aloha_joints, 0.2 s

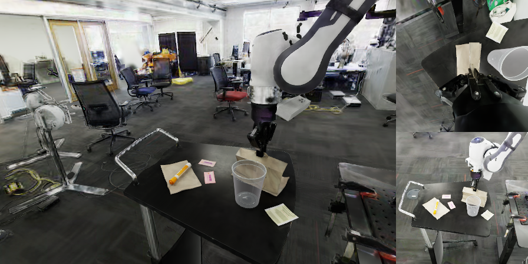R joints -9 3 2 -146 -2 149 13, 447 -52 104, -2 0 -100, 34 94 -1, 9. Camera 370 540 443, 41 -81 -42, -90 -43 -5
[-0.159, 0.053, 0.043, -2.551, -0.030, 2.598, 0.235, 0.10]

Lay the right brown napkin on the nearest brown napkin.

[-0.221, 0.151, -0.001, -2.585, -0.021, 2.750, 0.086, 0.00]
